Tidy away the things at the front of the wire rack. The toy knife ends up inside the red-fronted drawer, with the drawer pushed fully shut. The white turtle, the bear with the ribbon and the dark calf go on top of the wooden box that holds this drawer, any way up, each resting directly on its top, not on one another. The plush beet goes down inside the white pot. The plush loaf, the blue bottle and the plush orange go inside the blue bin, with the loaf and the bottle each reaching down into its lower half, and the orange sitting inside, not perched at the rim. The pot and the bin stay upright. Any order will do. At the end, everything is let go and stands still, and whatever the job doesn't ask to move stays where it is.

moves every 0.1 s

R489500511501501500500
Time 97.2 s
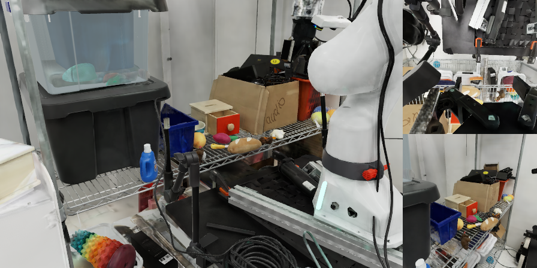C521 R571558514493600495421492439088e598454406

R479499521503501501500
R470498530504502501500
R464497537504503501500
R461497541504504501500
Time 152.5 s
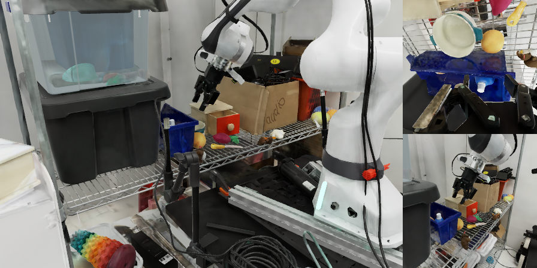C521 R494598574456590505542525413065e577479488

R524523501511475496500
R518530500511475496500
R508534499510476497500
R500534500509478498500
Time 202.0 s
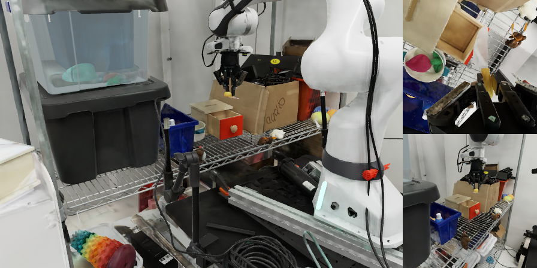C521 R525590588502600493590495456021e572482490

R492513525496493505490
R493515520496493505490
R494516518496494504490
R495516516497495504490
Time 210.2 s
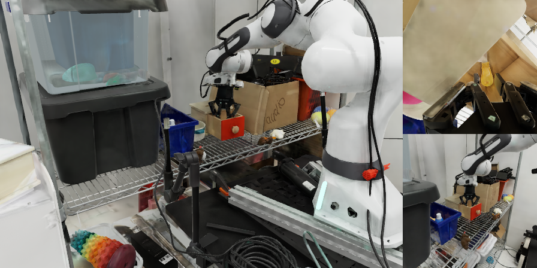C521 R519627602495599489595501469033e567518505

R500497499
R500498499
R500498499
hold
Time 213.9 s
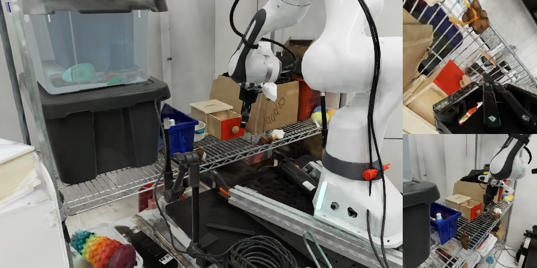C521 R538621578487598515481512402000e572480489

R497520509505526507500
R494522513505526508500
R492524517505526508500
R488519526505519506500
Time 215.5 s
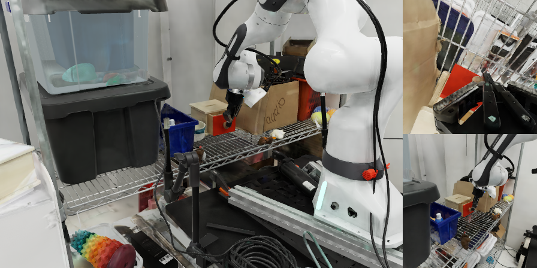C521 R524627599485596523450512414000e562495497

R486508529
R487508527
R488508526
R488508525
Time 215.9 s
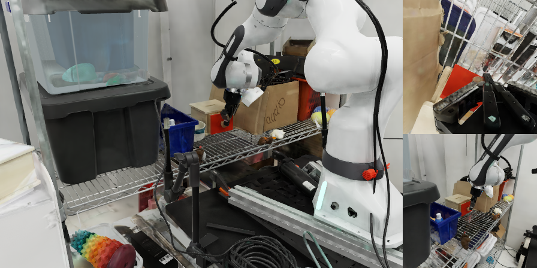C521 R522627603485596523450512414000e561498498

R488508524
R489508523
R489507523
R490507520
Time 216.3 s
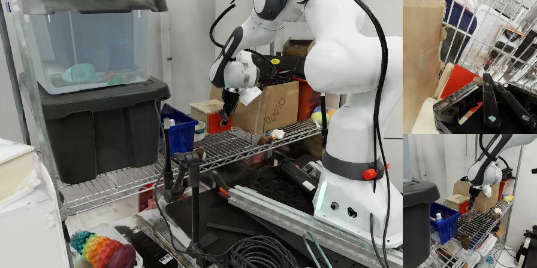C521 R521627606485596523450512414000e560501499

R492507517
R493507515
R494507514
R494507513
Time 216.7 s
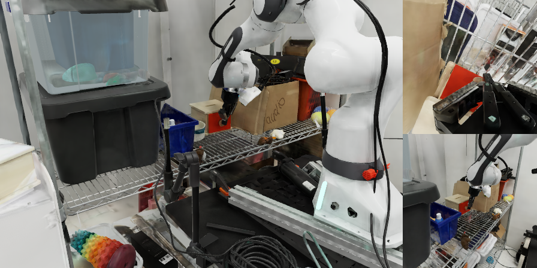C521 R520628607485596523450512414000e560502499

R494507513
R494505513
R494501512
R496497511
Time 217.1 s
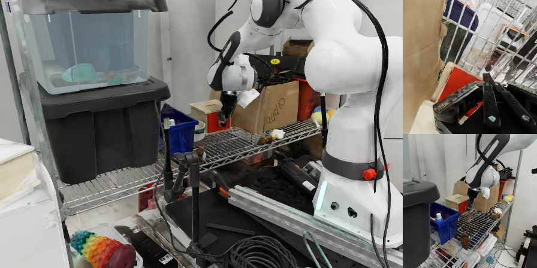C521 R519630608485596523450513414000e558505500

R497495507
R499495504
R500496501
R500497500
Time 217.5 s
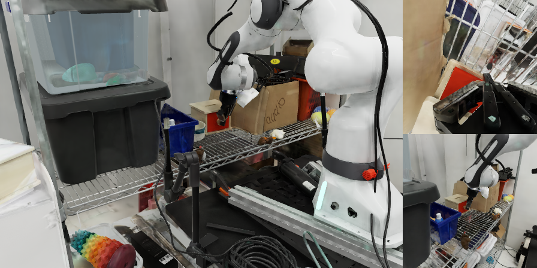C521 R519630610485596524450514415000e558506500

R500498499
R500498499
R500498498
R501498498
R501498498
R500498498
R501498498
R501498498
R501498498
R501498498
R501498498
R501499498
R501500498
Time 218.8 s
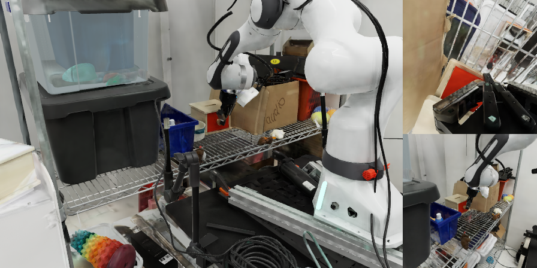C521 R519629610485596524450514415000e558506500

R501500498
R501501498
R501502498
R501502498
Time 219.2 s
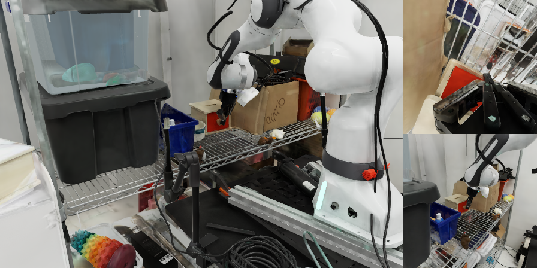C521 R519629610485596524450514415000e558505500

R500502499
hold
hold
hold
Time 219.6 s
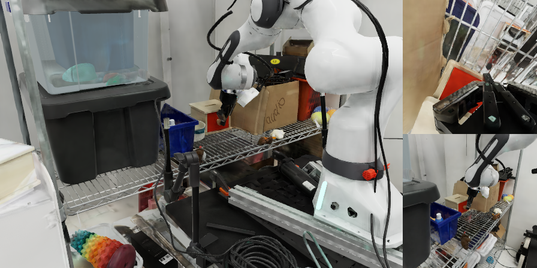C521 R519629609485596524450513415000e558505500

R506493490501500500540
R513486480501500500540
R518474464500502501540
R520464452498505502540
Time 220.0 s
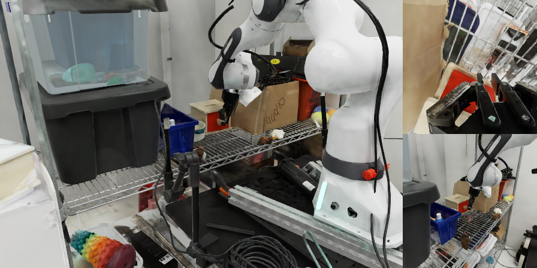C521 R522626605485596525449514415026e559499497

R514452442497511503540
R506444435497515504540
R494442430497519504534
R487444427497521504525
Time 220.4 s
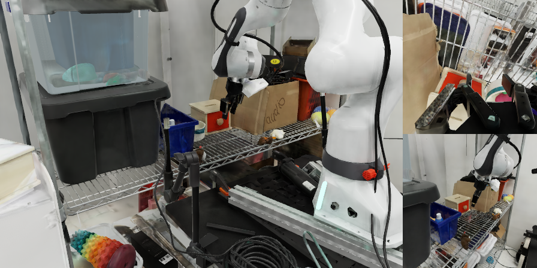C521 R523612590484596525437510423062e561481487

R483455432497520503516
R482465440498518502507
R483473448499517502500
R489483464499513501500
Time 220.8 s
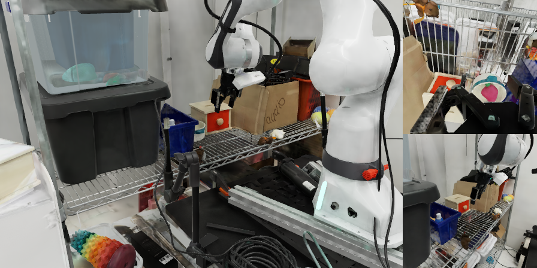C521 R517601572486596525425506434073e557469473

R486490467500513501500
R483494468500513500500
R479496465501514500500
R481496473501510499500
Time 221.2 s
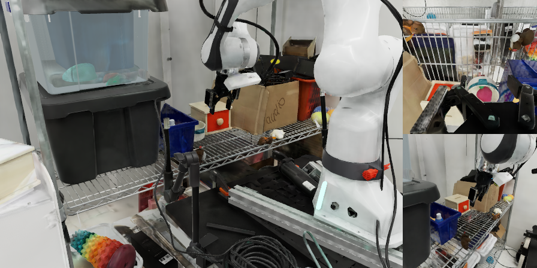C521 R512600562488596525417505444073e554465465

R479501473502510499500
R479506474502512499500
R476511472502514499500
R479510479502510499500
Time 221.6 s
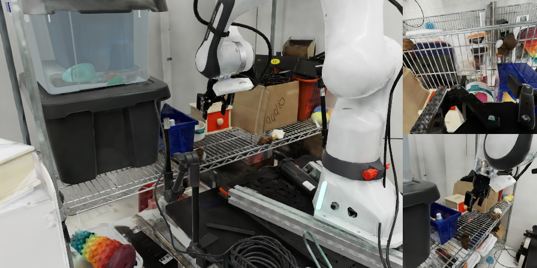C521 R507602553491596526412505453073e551464460

R478515481503510499500
R479522484503511498500
R478527485504513497500
R480526490504510497500
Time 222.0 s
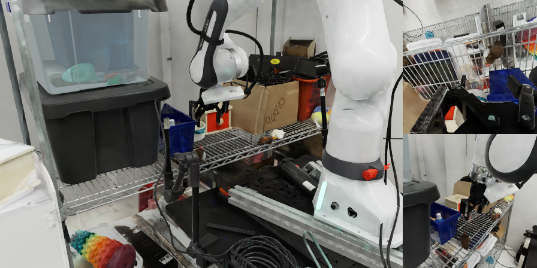C521 R501607543495596527407505464073e544465456

R480526495504508497500
R484524500504506497500
R486521504504505498500
R487518507504505498500
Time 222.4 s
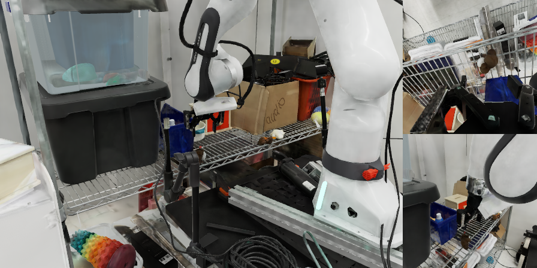C521 R498614538498596528405507470073e537468454

R486516508504504498500
R486513509503503498500
R485512509503503499500
R485511510503503499500
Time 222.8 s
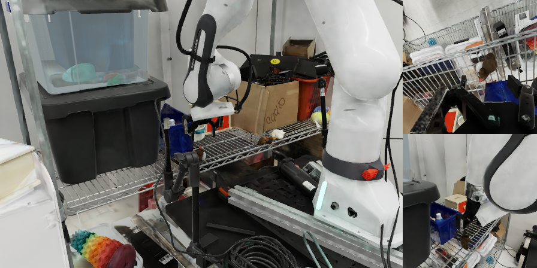C521 R497617536500596529404508473073e534471453

R485511510503503499500
R485512509503503499500
R485510510503502499500
R487507511503501499500
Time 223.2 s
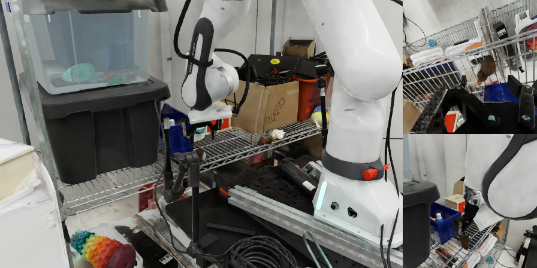C521 R496619535501596529404508475073e532472453

R488505512503501499500
R489504513503501499500
R489503513503501500500
R489504512503501500500
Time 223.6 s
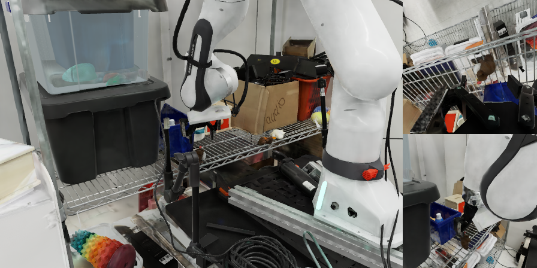C521 R496619536501596530403508475073e531473452

R490504510
R493504507
R496503504
R499501502
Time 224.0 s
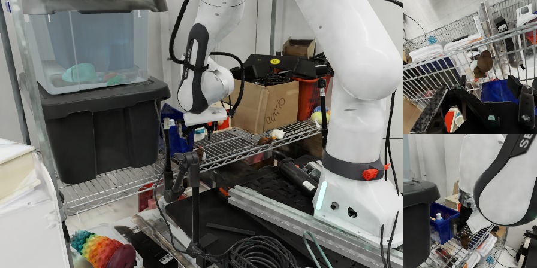C521 R493620539501595532403509476073e528475453

hold
R502498500
R501498499
R501498498
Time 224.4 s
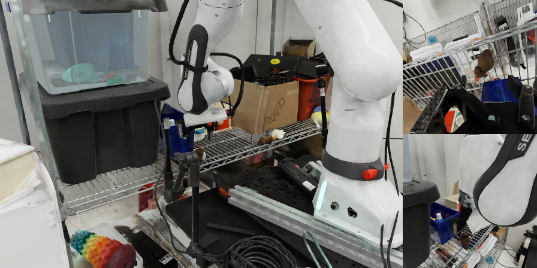C521 R493620539502595532403510476073e528476453

R500498498
R500498498
R500498498
R500498498
R500498498
R500498498
R501498498
R501498498
R501499497
R502500497
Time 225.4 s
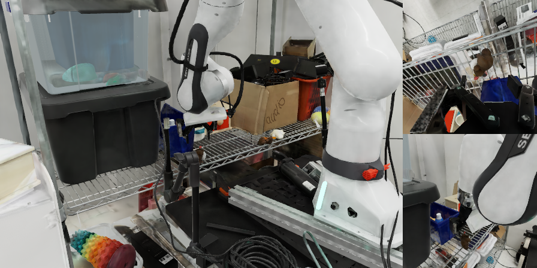C521 R493620539501595532403509476073e528475453

R502501497
R502501498
hold
hold
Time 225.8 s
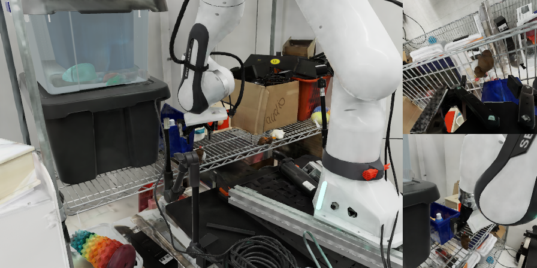C521 R493620539501595532403509476073e528475453

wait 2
R500514505
R500526508
R500529511500500499500
R500533516
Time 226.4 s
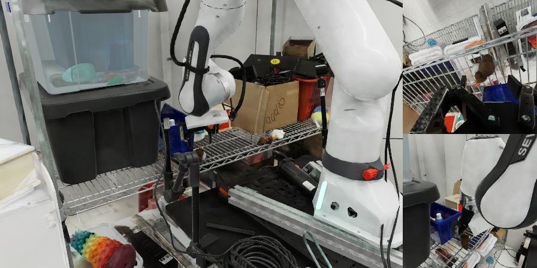C521 R495624538501595530403509476073e528477455

R498533518
R496532518501501499500
R495530517
R495524516
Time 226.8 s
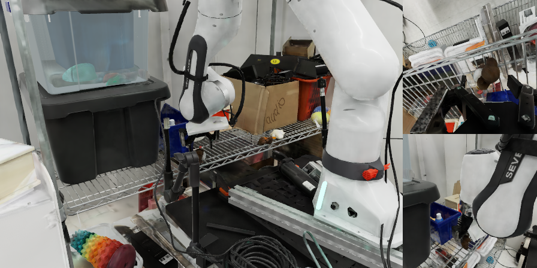C521 R495630540503596529403510476073e526481458

R495521515
R495519513
R495519513
R496519512
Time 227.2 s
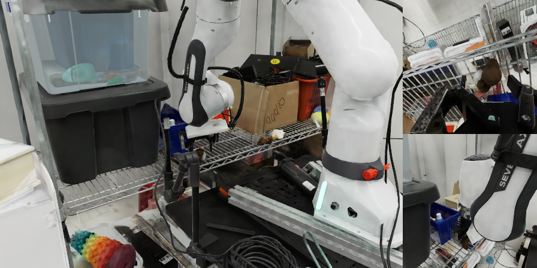C521 R495633541503596529403510477073e525484460

R496518512
R496517512
R496516511
R496516511
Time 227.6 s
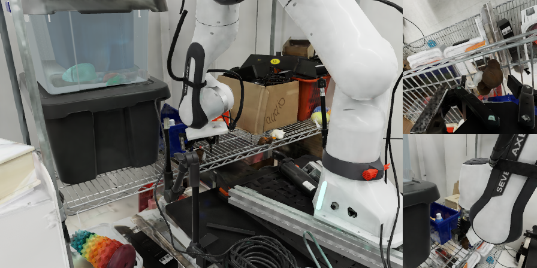C521 R495635542503596529403510477073e524485461

R496514510
R496513510
R496512509
R496511509
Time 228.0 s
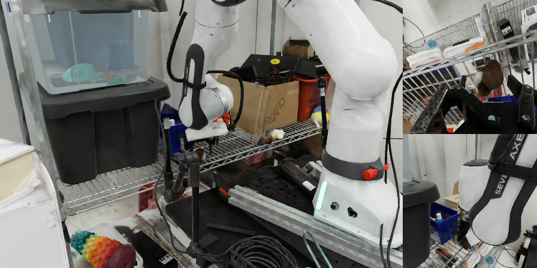C521 R495635542503596529403510477073e523486462

R497511509
R497511509
R497510508
R498508506
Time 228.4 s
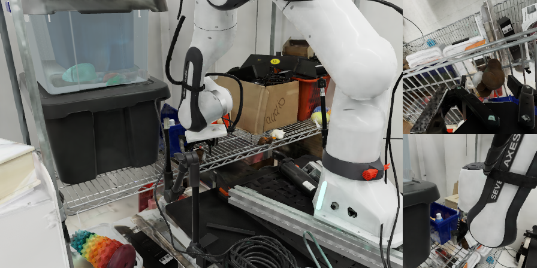C521 R494637544503595530403510477073e522488462

R498504503
hold
R500498500
R500497499
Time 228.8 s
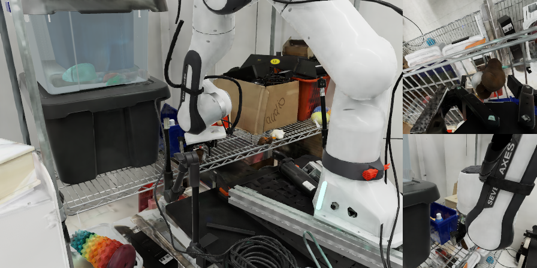C521 R494639545503595531403510477073e522490463

R501497499
R501497498
R501497498
R501497498
R501497498
R501497498
R501497498
R501498498
R502498498
R502499498
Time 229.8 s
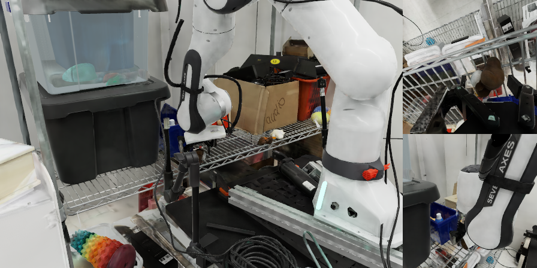C521 R493638545502595531403510477073e522489463

R503499498
R502500498
R502500498
hold
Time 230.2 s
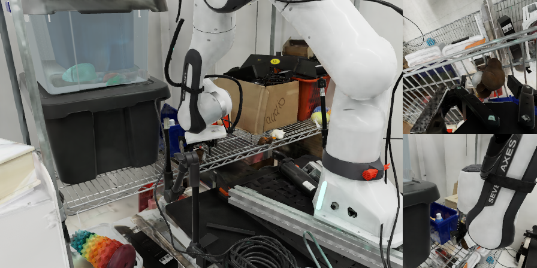C521 R494638544503595531403510477073e522489463

hold
hold
R499500500500500500460
R499499500500500500460
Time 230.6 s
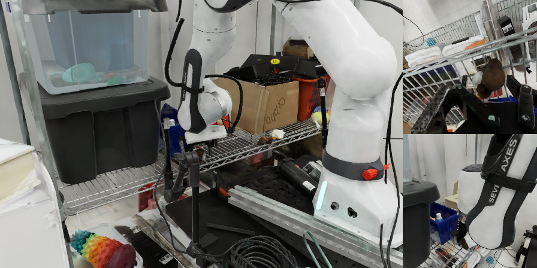C521 R494638544503595530403510477066e522489463

R500500500500500500460
R500500500500500500460
R500500500500500500460
R500500500500501500460
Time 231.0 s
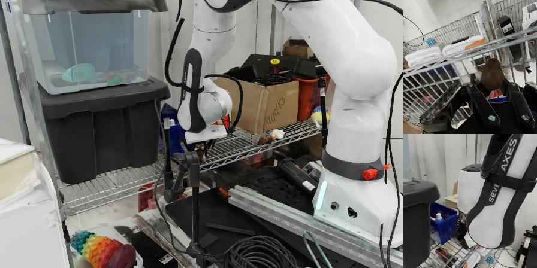C521 R494638544502595530403510477043e522489463

R500500500500500500460
R500486500501500501460
R500472499502499502490
R510462500504498503490
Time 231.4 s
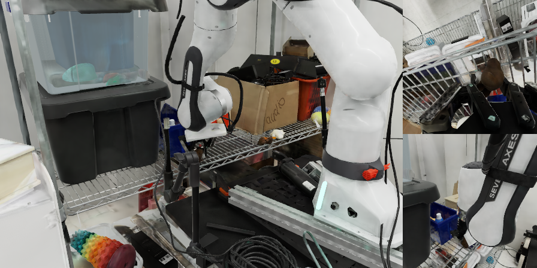C521 R494635545501595531403509477043e524487462

R520457500505496503490
R536457507506494503490
R548458515507493503490
R545463524506493502490
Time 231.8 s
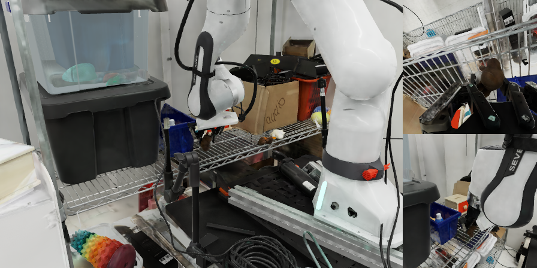C521 R503623548497593536404507473043e531478462

R539467531505493501490
R530470534504493501490
R518474537504493502490
R511477539504493502490
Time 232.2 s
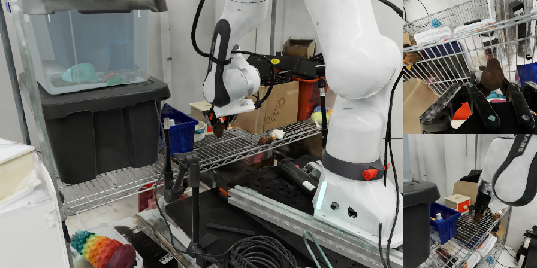C521 R514615558494592539405508468043e541473466

R506479543504493502490
R501486534503494501490
R498487537503494500490
R497489540503494500490
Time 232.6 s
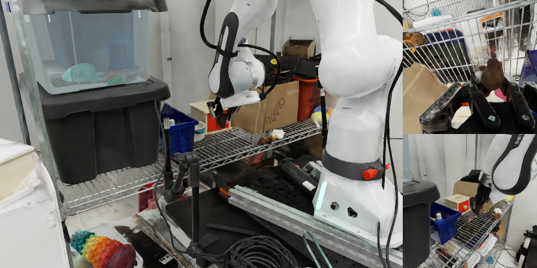C521 R516610567491590542407507465043e547471470

R496487546503494500490
R497493537501495499490
R497494540501496499490
R495496543501495498490
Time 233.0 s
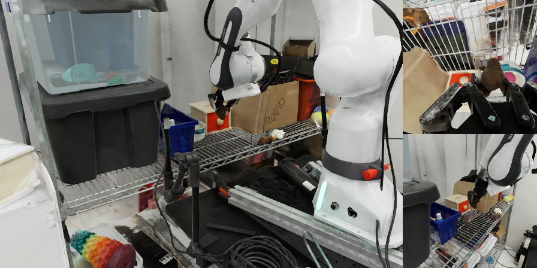C521 R516604578488589544408508460043e551472474

R493496549502494498490
R494501540501496498490
R493503543501496498490
R491504546501495498490
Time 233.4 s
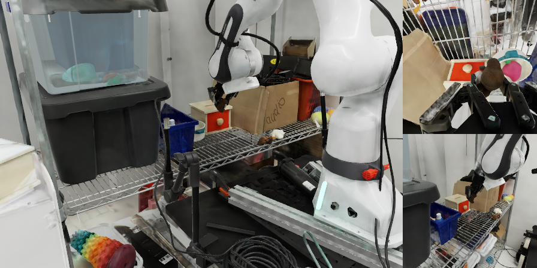C521 R516600588487588546410509457043e554474477

R489502552502494498490
R491505543501496498490
R491506545501496498490
R488506547501496498490
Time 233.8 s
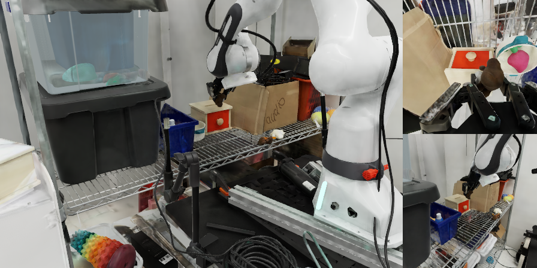C521 R514597599485587547412510454043e555478482

R486505553502495498490
R489507543502496499490
R488509545502496498490
R487510548501496498490
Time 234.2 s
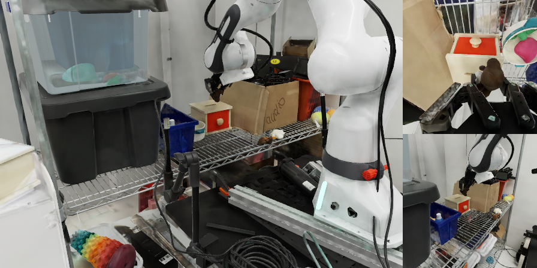C521 R511595609484586548414512451043e556483487

R485509554502495498490
R487510544501496498490
R487513546502496498490
R485515548502496498490
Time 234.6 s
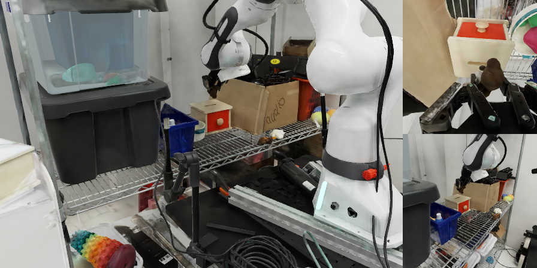C521 R508593620483585549416513448043e556490492

R483516550502496498490
R483523549501497499490
R485528545
R488530539
